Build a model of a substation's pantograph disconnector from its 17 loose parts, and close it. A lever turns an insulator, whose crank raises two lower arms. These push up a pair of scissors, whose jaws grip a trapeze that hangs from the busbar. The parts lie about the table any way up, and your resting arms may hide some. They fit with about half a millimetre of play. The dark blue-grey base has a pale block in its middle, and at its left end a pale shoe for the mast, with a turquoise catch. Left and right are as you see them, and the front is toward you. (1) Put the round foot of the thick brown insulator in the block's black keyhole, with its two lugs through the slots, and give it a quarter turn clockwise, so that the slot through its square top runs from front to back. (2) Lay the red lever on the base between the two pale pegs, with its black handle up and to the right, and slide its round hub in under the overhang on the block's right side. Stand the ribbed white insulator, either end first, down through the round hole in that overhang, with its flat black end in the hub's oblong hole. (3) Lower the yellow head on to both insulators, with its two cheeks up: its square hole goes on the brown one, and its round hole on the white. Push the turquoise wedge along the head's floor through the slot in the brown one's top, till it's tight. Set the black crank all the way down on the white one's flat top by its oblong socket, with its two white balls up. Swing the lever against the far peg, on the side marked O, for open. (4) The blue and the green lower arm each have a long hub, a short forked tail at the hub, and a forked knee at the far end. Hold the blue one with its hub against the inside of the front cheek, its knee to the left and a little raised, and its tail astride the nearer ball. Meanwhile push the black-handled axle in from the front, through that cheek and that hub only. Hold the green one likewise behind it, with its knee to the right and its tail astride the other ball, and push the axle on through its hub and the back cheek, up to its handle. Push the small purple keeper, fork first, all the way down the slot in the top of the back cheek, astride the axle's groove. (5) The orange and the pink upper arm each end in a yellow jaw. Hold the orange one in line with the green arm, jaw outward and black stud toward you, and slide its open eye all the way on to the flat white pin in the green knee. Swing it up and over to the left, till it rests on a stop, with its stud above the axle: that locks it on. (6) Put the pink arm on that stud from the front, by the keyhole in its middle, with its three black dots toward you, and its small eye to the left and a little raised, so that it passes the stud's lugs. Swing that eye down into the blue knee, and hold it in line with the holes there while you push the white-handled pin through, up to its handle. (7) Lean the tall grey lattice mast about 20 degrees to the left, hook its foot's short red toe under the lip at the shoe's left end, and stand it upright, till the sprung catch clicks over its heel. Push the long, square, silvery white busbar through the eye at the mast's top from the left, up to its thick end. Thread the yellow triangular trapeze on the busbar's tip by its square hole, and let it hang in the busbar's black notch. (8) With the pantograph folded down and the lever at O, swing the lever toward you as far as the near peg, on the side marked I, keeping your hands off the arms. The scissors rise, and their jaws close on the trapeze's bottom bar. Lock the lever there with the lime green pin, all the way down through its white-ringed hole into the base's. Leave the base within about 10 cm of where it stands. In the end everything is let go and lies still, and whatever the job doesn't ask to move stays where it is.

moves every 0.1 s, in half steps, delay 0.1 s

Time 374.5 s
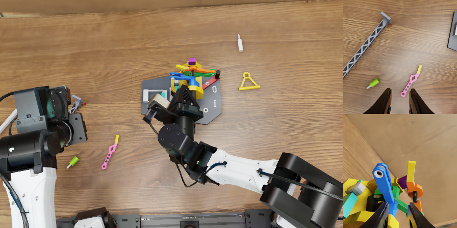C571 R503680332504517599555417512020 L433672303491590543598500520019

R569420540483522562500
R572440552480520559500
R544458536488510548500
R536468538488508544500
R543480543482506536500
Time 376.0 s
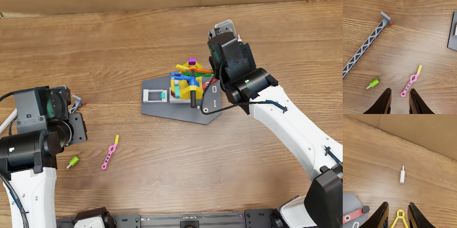C571 R536678361512563577593465514020 L433672303491590543598500520019

R537546553478504524500
R534550552478504524500
R534552552480504523500
R521536534486500518500
R520538532486500518500
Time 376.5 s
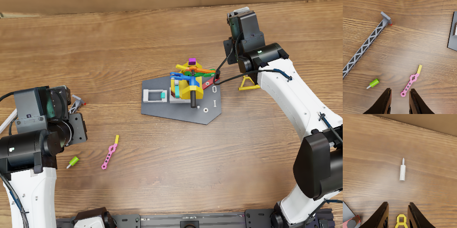C571 R544688371508574567597478512020 L433672303491590543598500520019

R523542538485502519500
R531554549481506520500
R525546532485504514500
R519546529486502516500
R512540530486502518500
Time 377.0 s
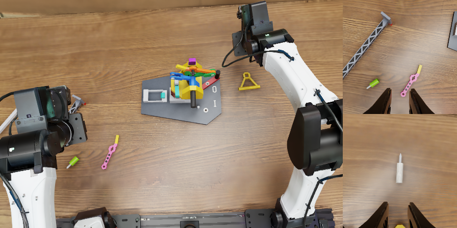C571 R550698378504581558599488510020 L433672303491590543598500520019

R515542535486504518500
R518544527487504515500
R512532516490502512500
R505522515495500509500
R503518514499498507500
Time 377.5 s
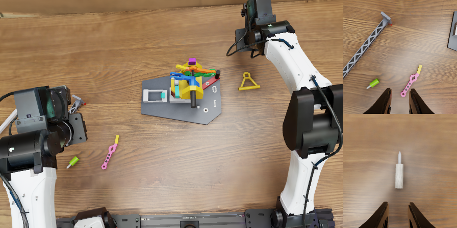C571 R552706384499586551600497507020 L433672303491590543598500520019

R503520514498498505500
R504520513
R506518513
R506516513499500503500
R507514514
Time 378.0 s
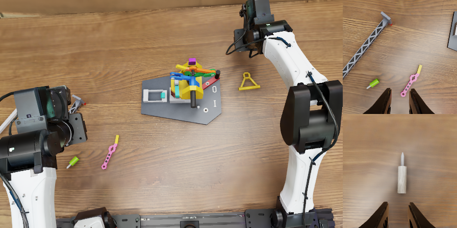C571 R552709386497587550600499507020 L433672303491590543598500520019

R506512513
R508510507
R508504507
R507502505
R507502505
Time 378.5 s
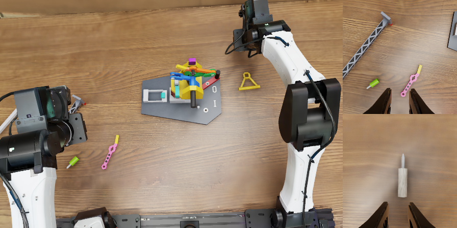C571 R551711387497587549600499507020 L433672303491590543598500520019

R509502505
R509502505
R506502504
R503504501
hold
hold
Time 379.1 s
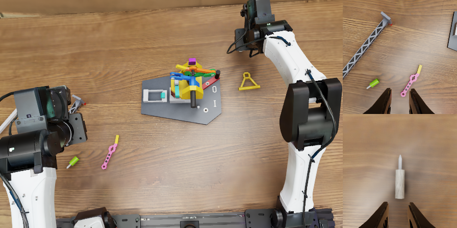C571 R552711387497587550600500506020 L433672303491590543598500520019

hold
hold
R503520505497502499519
R506542513496502497519
R504550518497504499509
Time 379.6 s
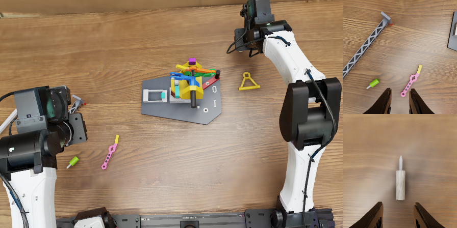C571 R552713388496587550600501506035 L433672303491590543598500520019

R506546517
R505532520
R504522522
R505510515
R503514512
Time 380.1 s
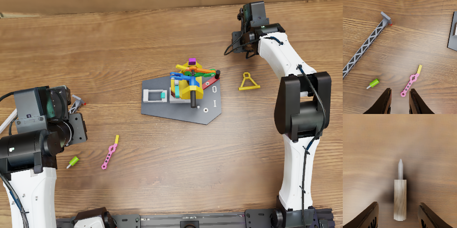C571 R552722392497588548600501506039 L433672303491590543598500520019

R504514513
R504514513
R506512508
R504510509
R505508511504502498500
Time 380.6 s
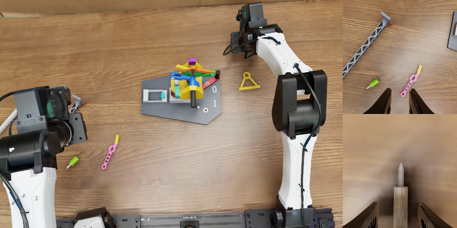C571 R552725393497588548600501506039 L433672303491590543598500520019

R503510512
R504516507
R504516503
R504510503
R504500503
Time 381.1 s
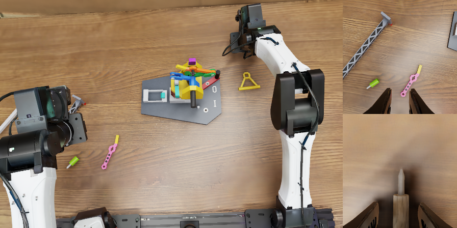C571 R552727395496587549600501506039 L433672303491590543598500520019

R504498503
R504500503
R504500503
hold
hold
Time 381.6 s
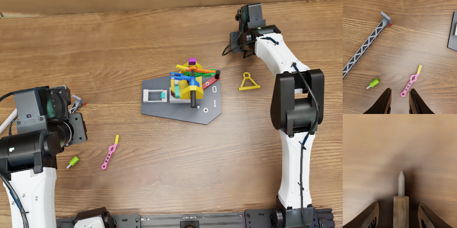C571 R552727395496587549600501506039 L433672303491590543598500520019

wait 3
R502500499500502500461
R502500499500502500461
R502500499500502500486
R502500499500500500487
R502500499500500500487
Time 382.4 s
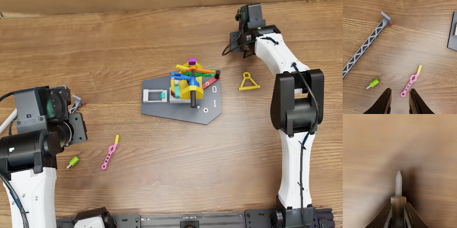C571 R552727395497587550600501506013 L433672303491590543598500520019

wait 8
R498466501503500501490 L486482494503492501500
R497432504 L471464487505482502500
R491404500505500502490 L449464474504474500500
R485376505512502505490 L433476464502468499500
R481372503514502506490 L438490459499470498500
R477356498520504508490 L439494466500472500500
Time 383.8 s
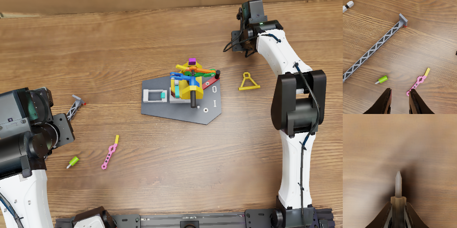C571 R553723393497589545600500505013 L424668299485589542594499535019

R475348490520506508490 L434496470500472500500
R476358483516506510490 L436498474500474500500
R471366477517508512490 L451496482500480500500
R464372473518510514490 L464494486498484501500
R464378467515510513490 L471490490500486500500
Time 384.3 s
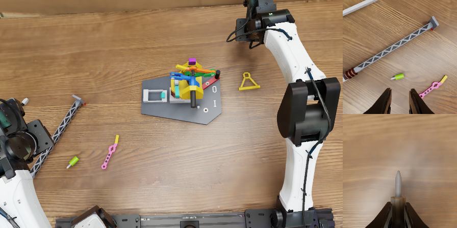C571 R552704391496586551600505499013 L412668293477590538584499554019

R463382460515510513490 L480492492500490500500
R465386459516510514490 L489496492500494500500
R465388457514510515490 L495498494
R466388454514512515490 L496498493
R464388453514512515490 L496498493
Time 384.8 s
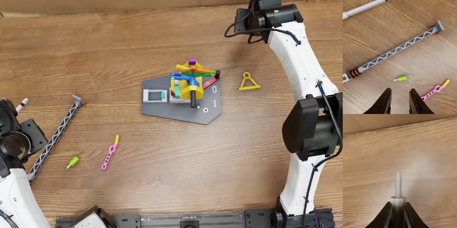C571 R547686386494581558599513493013 L410667293475589537582499557019

R462390450514510515490 L496498493
R460390450515510517490 L497498495
R461390452517510516490 L500498496
R463388451518510518490
R469406460516508514490
